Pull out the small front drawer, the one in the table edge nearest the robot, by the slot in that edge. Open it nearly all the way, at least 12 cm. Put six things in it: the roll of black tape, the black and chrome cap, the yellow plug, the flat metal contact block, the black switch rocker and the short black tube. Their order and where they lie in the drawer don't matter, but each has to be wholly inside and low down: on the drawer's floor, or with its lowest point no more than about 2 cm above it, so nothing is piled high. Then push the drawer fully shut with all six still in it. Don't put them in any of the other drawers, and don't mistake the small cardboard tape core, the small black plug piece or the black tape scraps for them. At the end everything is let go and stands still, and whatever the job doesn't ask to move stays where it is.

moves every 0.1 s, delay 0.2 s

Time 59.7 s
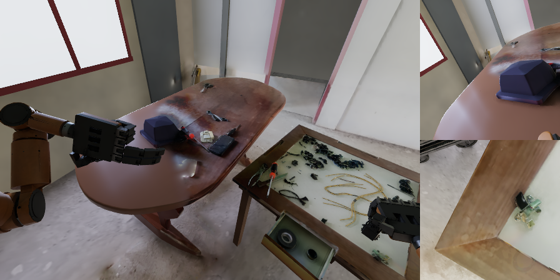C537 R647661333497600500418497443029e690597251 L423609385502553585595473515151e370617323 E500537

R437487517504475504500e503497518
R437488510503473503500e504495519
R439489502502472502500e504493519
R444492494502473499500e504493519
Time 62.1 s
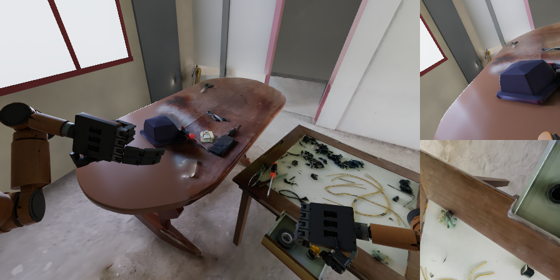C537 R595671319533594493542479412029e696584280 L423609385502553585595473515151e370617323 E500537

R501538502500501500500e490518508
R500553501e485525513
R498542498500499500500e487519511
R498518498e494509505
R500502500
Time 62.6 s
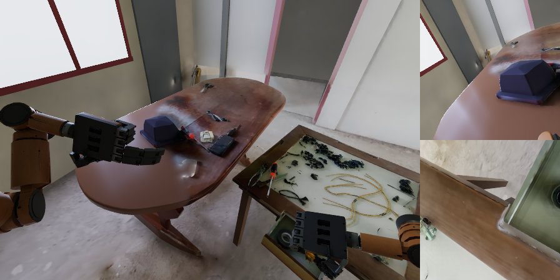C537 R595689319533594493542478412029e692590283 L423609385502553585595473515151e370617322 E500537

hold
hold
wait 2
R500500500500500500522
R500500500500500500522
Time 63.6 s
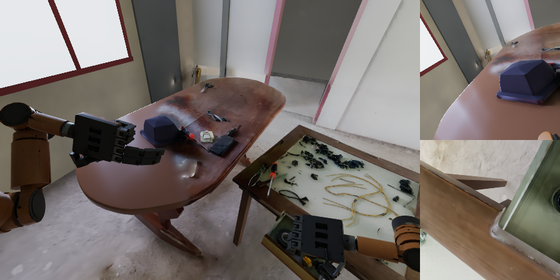C537 R595689319533594493542479412052e691591284 L423609385502553585595473515151e370617322 E500537

hold
R500499500
R500490500
R500481500
R500467500
R500456500
R500461500500500500514
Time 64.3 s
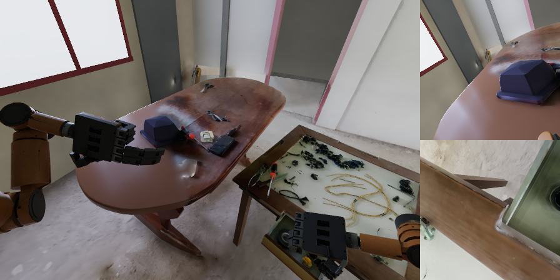C537 R595681319533594493542479412052e693588282 L423609385502553585595473515151e370617322 E500537

R501471499500500500514
R500485499
R500497499
hold
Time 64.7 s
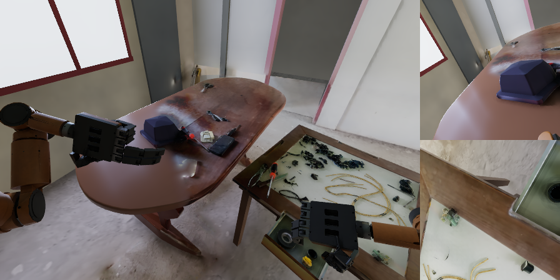C537 R595668319534594494542479412066e697583278 L423609385502553585595473515151e370617323 E500537

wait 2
R503501503500501500500e500498501
R510503510501504500500e502495499
R519505518504508501500e504491496
R527507523505510502500e505487495
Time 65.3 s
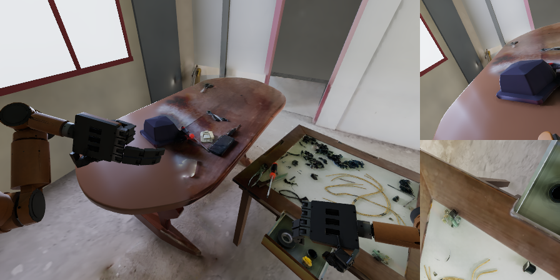C537 R597669321533594493540480411067e697582277 L423609385502553585595473515151e370617322 E500537

R535507525506511501500e505484495
R539504525507510501500e505483495
R539502520507508503500e505482495
R538498518509506503500e504482497
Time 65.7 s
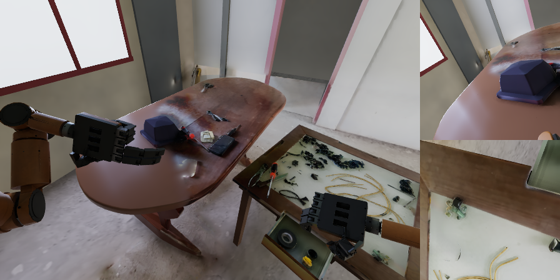C537 R609670331530595497527488404067e699577275 L423609385502553585595473515151e370617323 E500537

R534496512507504502500e503483498
R528495507506502502500e503485499
R520495504504501502500e502489500
R512497501502500501500e501493500
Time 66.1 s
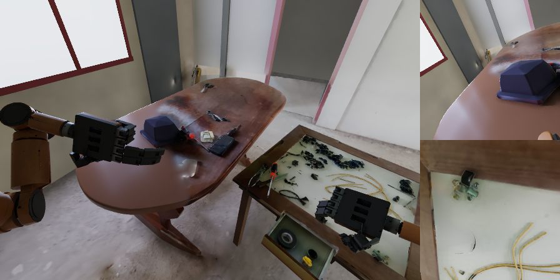C537 R625669338524597507519502402067e701569273 L423609385502553585595473515151e370617323 E500537

R505499500e500497500
hold
hold
hold
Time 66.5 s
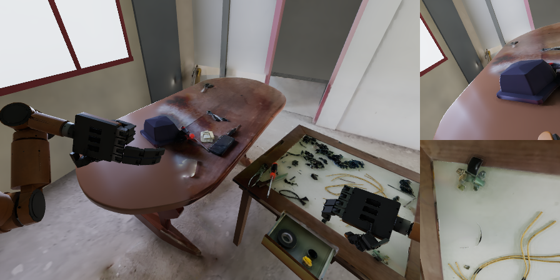C537 R628668338524597509519504402067e701567273 L423609385502553585595473515151e370617323 E500537

hold
R502500500e500500499
R508502500502500501500e500500499
R515503499504500502500e500500500
R521504495504498503500e500499500
R525504489503496504500e500498499
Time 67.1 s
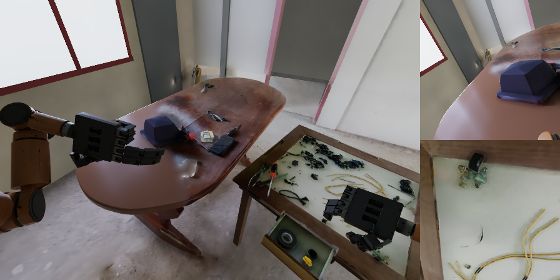C537 R631668338522597512519508402067e701567273 L423609385502553585595473515151e370617323 E500537

R526503482503494504500e500498499
R525502476502492504500e500498499
R524500470500490504500e500498499
R521498468499490504500e500498499
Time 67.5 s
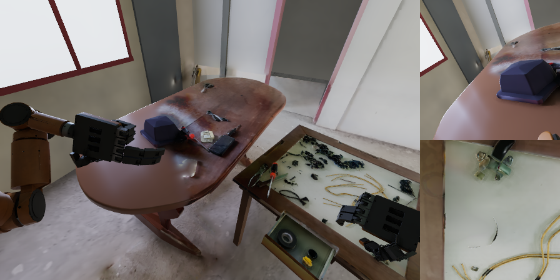C537 R642669330513598518527514405067e701566273 L423609385502553585595473515151e370617323 E500537

R518498468498491503500e500498500
R514497474497493503500e500498500
R508498483498496502500e500499499
R503500494e500499499
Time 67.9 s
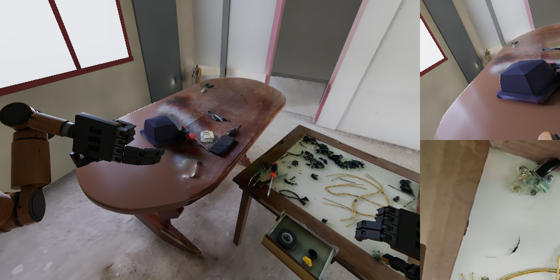C537 R649668317505599516539513409067e701566273 L423609385502553585595473515151e370617323 E500537

hold
hold
hold
hold
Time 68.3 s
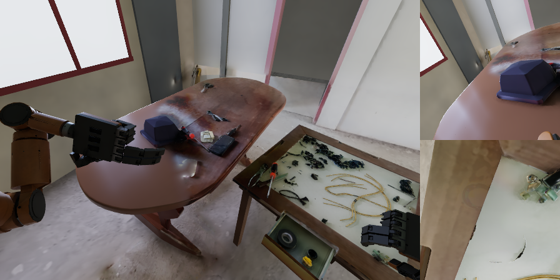C537 R650668315504599516540513409067e701567272 L423609385502553585595473515151e370617323 E500537

R503502501e500502501
R511509504e499511500
R519517507e497521500
R522520509500498500500e495527502
R519519510e493528504
R514516510501498499500e493524504
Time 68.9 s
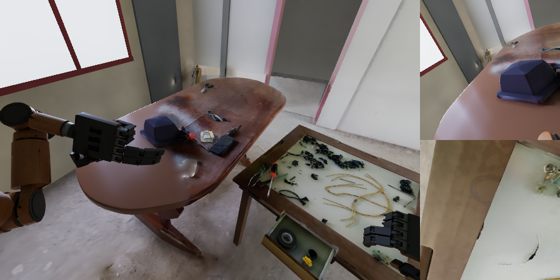C537 R656673317504599515540512409066e700572273 L423609385502553585595473515151e370617323 E500537

R508510506e495515503
R503504503e498507502
hold
hold
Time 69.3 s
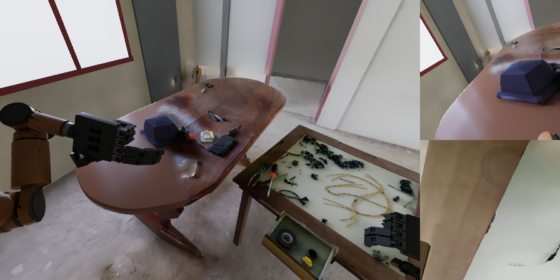C537 R661678320504599516543512410066e698580274 L423609385502553585595473515151e370617323 E500537

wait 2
R500501500
hold
R500501500
R500502500
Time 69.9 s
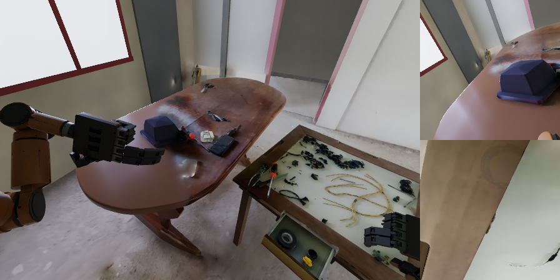C537 R662679320504599516543512410066e697581274 L423609385502553585595473515151e370617323 E500537

R500502500
R500502500
R500502500
R499503500
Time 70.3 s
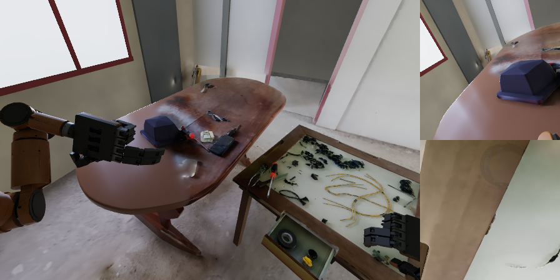C537 R662679320504599516543512410066e697582274 L423609385502553585595473515151e370617323 E500537

R500502500
R500501500
hold
R500502500
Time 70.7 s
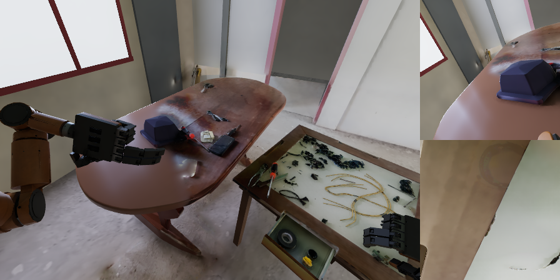C537 R661680320504599516543512410066e697582274 L423609385502553585595473515151e370617323 E500537

hold
hold
hold
hold
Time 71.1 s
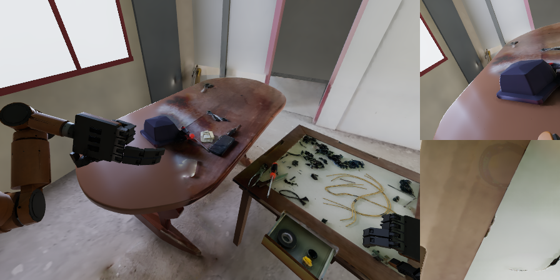C537 R661680320504599516543512410066e697583274 L423609385502553585595473515151e370617323 E500537

R500499500
R501498500
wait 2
R499501501500500500492
R498502502500500500492
R500503501500500500492
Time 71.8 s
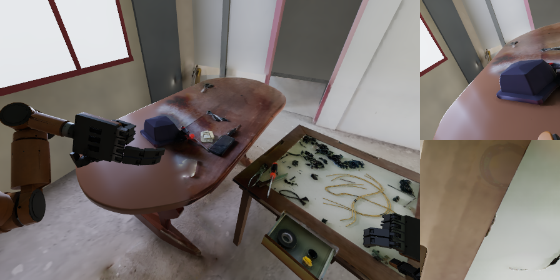C537 R661680320504599516543512411063e697583274 L423609385502553585595473515151e370617323 E500537

R501503499500500500493
R500502499500500500493
R500502499500500500494
R501502499500500500491
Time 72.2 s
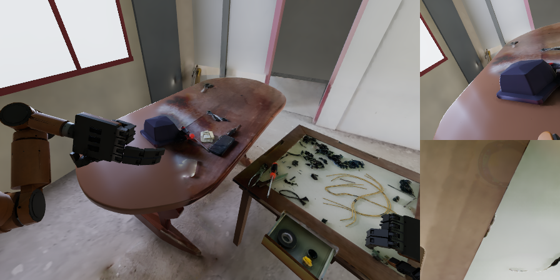C537 R661681320504599516543512411050e696584274 L423609385502553585595473515151e370617323 E500537

R501501499500500500494
hold
hold
R500498500
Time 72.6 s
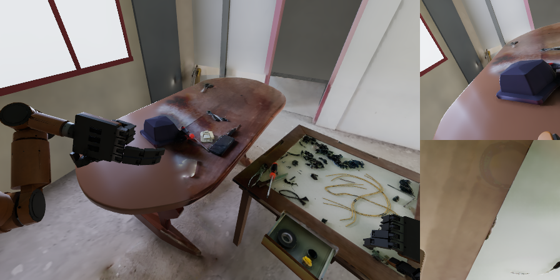C537 R662682320504599516543512411040e696584274 L423609385502553585595473515151e370617323 E500537

R500495500
R500487500
R501480500
R493466495
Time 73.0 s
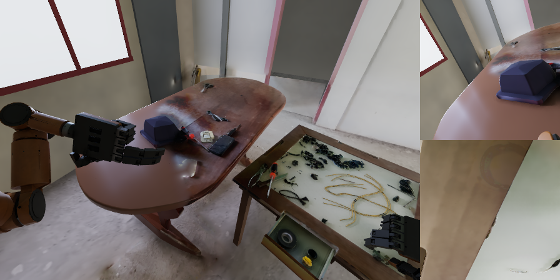C537 R661680320504599516543512411040e697581274 L423609385502553585595473515151e370617323 E500537

R484454491
R491472494
R499494498
hold
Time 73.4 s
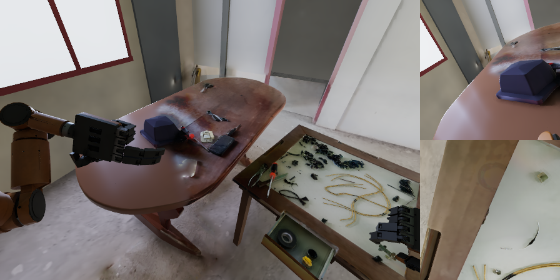C537 R658666318504599516543513411040e700566276 L423609385502553585595473515151e370617323 E500537

hold
R495502501e500502501
R481508504499500502500e499508502
R462515508498499504500e497516504
R445518512498498504500e495522508
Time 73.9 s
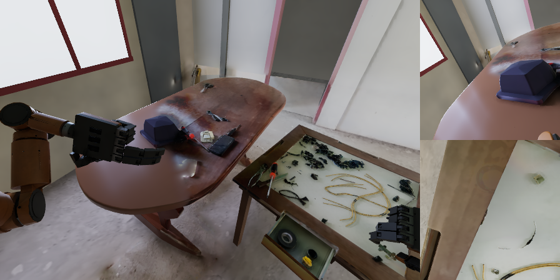C537 R655666319504599515543512410040e700566277 L423609385502553585595473515151e370617323 E500537

R431516513498497505500e493524512
R421512512498495505500e490527515
R418507510498493504500e488525519
R419501506499491503500e486523522
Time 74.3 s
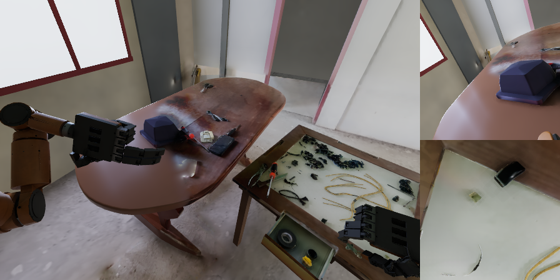C537 R626675324497599511546511412040e697576282 L423609385502553585595473515151e370617323 E500537

R425496502500490502500e485519523
R437493500501491501500e486515521
R455492499501493501500e489510516
R474494499501496500500e493505510
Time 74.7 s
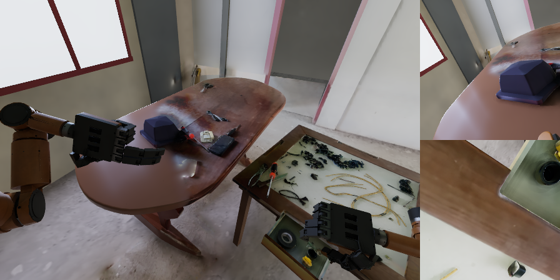C537 R597675326493599509556511418040e692584289 L423609385502553585595473515151e369617322 E500537

R490497500e497502504
hold
hold
hold
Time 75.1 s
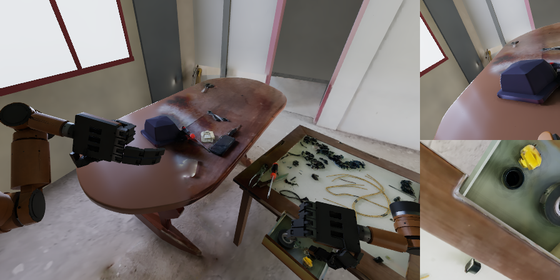C537 R587673325493599510560512421040e689587293 L423609385502553585595473515151e370617323 E500537

hold
R500510500e496508502
R501532501e487523504
R500545500e480533505
R499536498e482527504
R498515498e491512502
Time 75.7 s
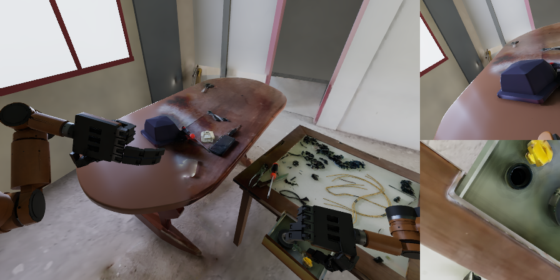C537 R588682326493599510560512421040e687591294 L423609385502553585595473515151e370617323 E500537

R499502500
hold
hold
hold
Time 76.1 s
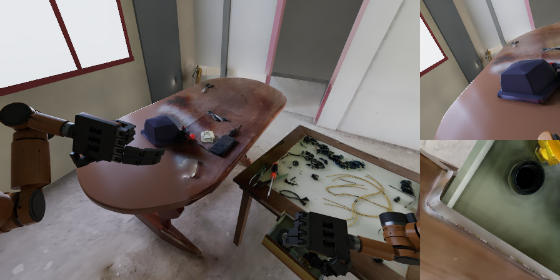C537 R587688325493599510560512421040e683597295 L423609385502553585595473515151e370617323 E500537

R500500500500500501521
R500500500500500500521
R500501500500500500506
hold
hold
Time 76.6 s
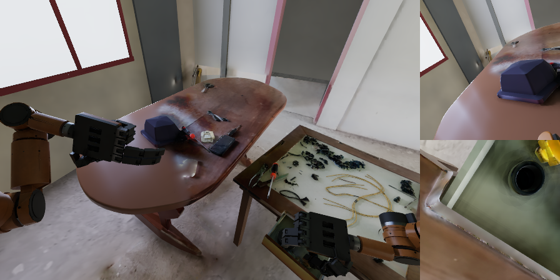C537 R587688325493599510560512421062e683597295 L423609385502553585595473515151e370617323 E500537

hold
R500499500
hold
R500490500
R500481500
R501470501
R501462501
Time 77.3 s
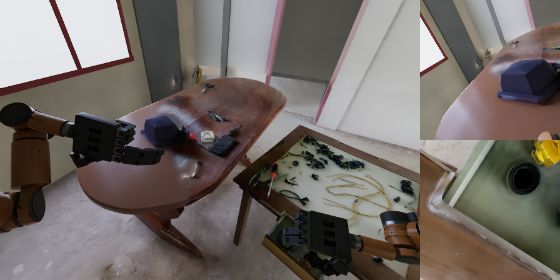C537 R587684325492599510560513421062e685593295 L423609385502553585595473515151e370617323 E500537

R501463501500500500540
R500466501500500500540
R500481501500500500522
R500496500500499500508
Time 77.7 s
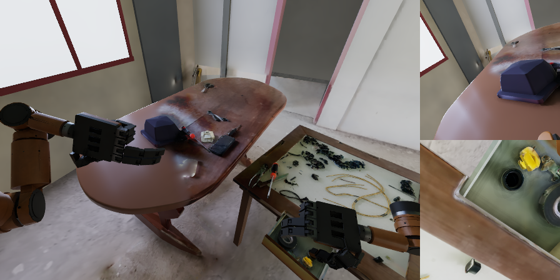C537 R587670325492599509560512421095e690584294 L423609385502553585595473515151e370617323 E500537

hold
hold
hold
hold
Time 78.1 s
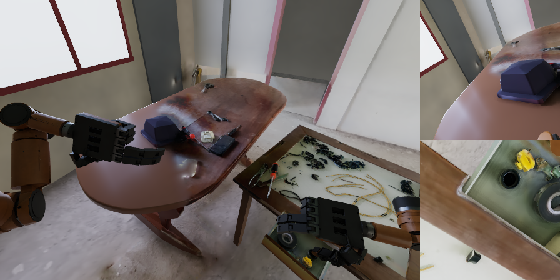C537 R587667325492599509561512422110e691581294 L423609385502553585595473515151e370617322 E500537

R503500499500501500500e501499498
R512503495500504501500e504499493
R524506491500507502500e506499487
R537509488499509502500e508497483
R549509487500512501500e510494480
R558507486502514500500e510492478
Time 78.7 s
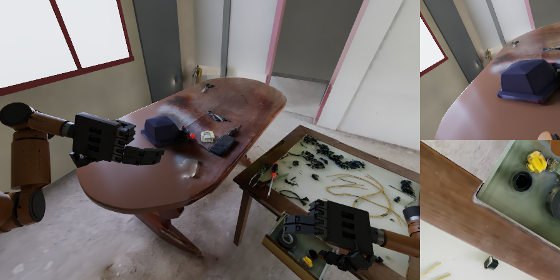C537 R597669322490599511553514416110e693580289 L423609385502553585595473515151e370617323 E500537

R565505485504515498500e510490479
R569501486506515495500e509487480
R566498485505513494500e508486483
R559495486505511494500e506487486
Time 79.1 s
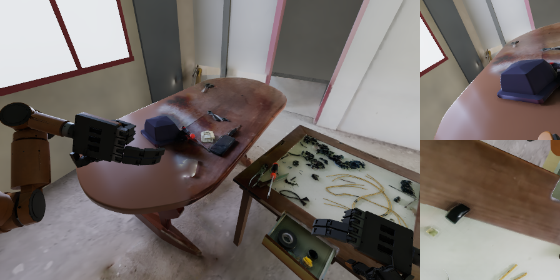C537 R621670318495598519535520409110e697577281 L423609385502553585595473515151e370617323 E500537

R545493490505508494500e504489490
R526496493502504496500e502492495
R510498497e501496498
hold
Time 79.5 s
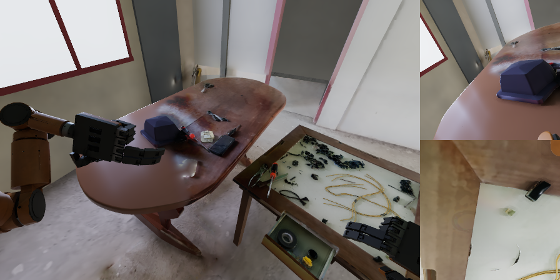C537 R643668313507596526523524406110e699572275 L423609385502553585595473515151e370617323 E500537

hold
hold
hold
R500500500500500500460
R500500500500500500460
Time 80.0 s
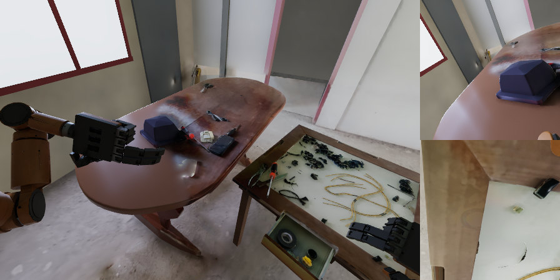C537 R644668313508596527523524406110e699571275 L423609385502553585595473515151e370617323 E500537

R500500500500500500470
R500500500500500500470
hold
hold
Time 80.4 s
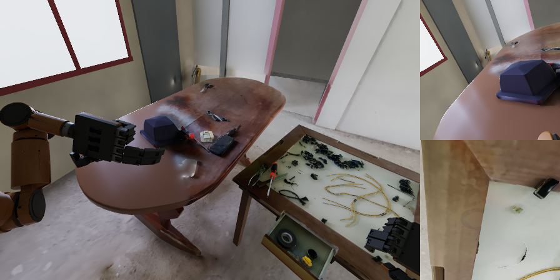C537 R644668313508596526523524406040e699571275 L423609385502553585595473515151e370617323 E500537

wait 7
R498500499e500501498
R494500499500499501500e501501492
R493499499500499502500e503501485
R497499500e503500480
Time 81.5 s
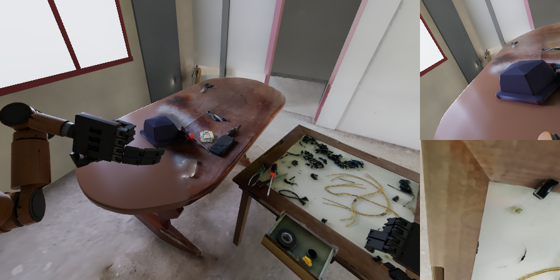C537 R644668313507596526524524406041e699571274 L423609385502553585595473515151e370617323 E500537

R503500500e504499478
R507501501500501499500e503498480
R507501501500502498500e502498487
R503500501e501499495
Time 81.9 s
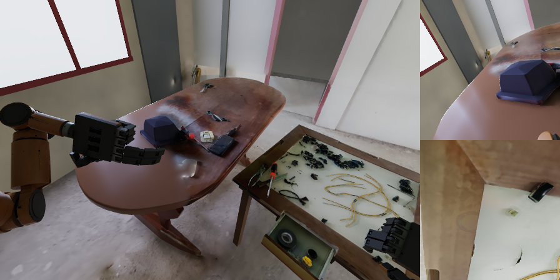C537 R644668313506596526524524406041e701571266 L423609385502553585595473515151e370617323 E500537

hold
hold
hold
hold
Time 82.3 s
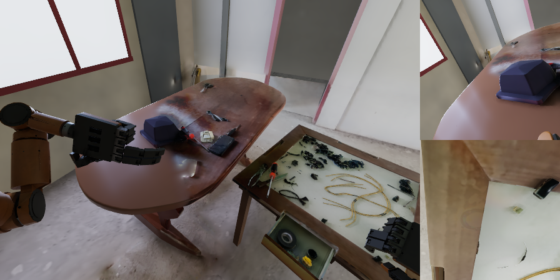C537 R644668313508596526523524406041e701571264 L423609385502553585595473515151e370617323 E500537

R502501501e500503500
R505505503500499502500e499508499
R509509506500498505500e497517499
R511511508500497506500e495522500
R512513509499496507500e494525501
R511513508498496507500e492526503
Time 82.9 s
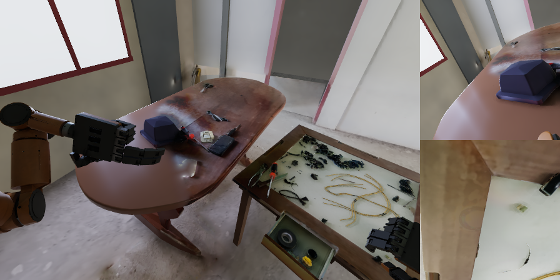C537 R647670314502597526524525406041e700576263 L423609385502553585595473515151e370617323 E500537

R509512507497496506500e492525504
R507510504496496505500e492521504
R506507503497496504500e493517504
R503504503499498502500e495511503
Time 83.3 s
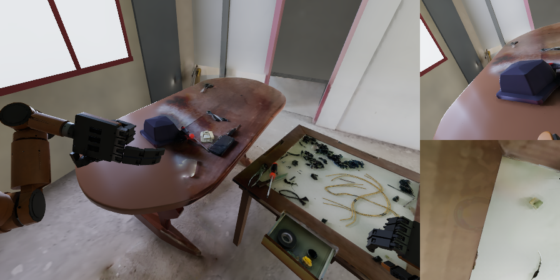C537 R652676317489597520528522407041e697587265 L423609385502553585595473515151e370617323 E500537

R501502502e498504502
hold
hold
hold
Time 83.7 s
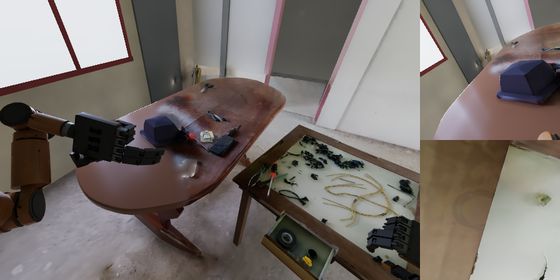C537 R653677317487597519529522407041e695590266 L423609385502553585595473515151e370617323 E500537

hold
R500501500
R500502500
R499502500
R499502500
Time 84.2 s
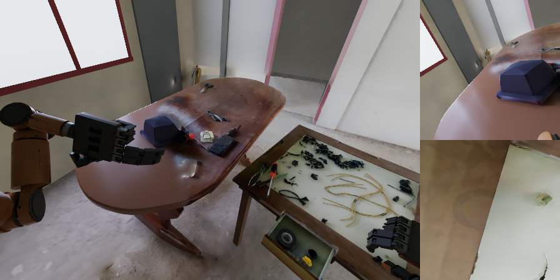C537 R653678317487597519529522407041e695591266 L423609385502553585595473515151e370617323 E500537

hold
R500502500
R500503500
R500502500
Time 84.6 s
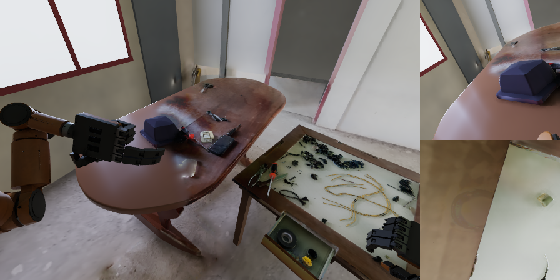C537 R653678317487597519529522407041e694591266 L423609385502553585595473515151e370617323 E500537

hold
R500501500
R500502500
hold
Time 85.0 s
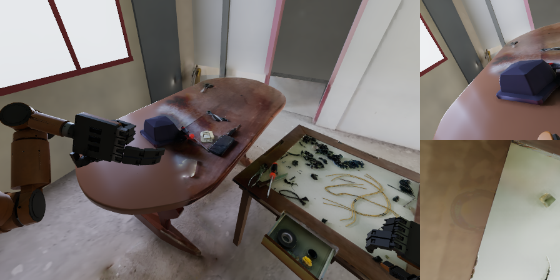C537 R653679317487597519529522407041e694592266 L423609385502553585595473515151e370617323 E500537

R500501500
R500502500
hold
R500501500
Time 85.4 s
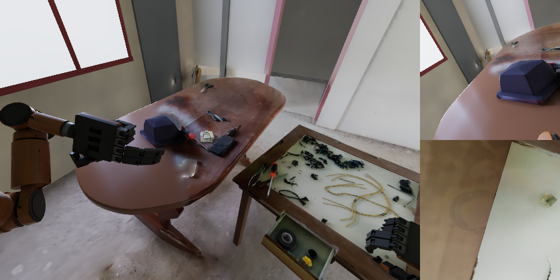C537 R653680317487597519529522407041e694593266 L423609385502553585595473515151e370617323 E500537

R500502500
R500500500
R500500500
hold
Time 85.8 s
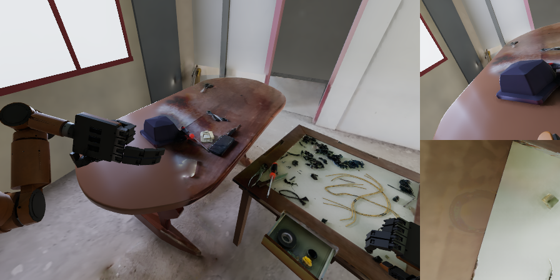C537 R653680317487597519529522407041e693593266 L423609385502553585595473515151e370617323 E500537

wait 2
R500501502500500500491
R499502503500500500491
R499504501500500500493
R500504499500500500493
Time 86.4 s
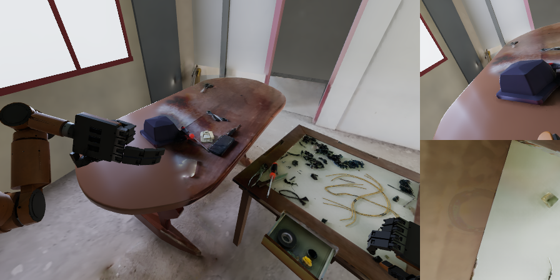C537 R653680318487597519529522407032e693594266 L423609385502553585595473515151e370617323 E500537

R500503499500500500493
R500503499500500500495
R500502499500500500493
R501502499500500500494
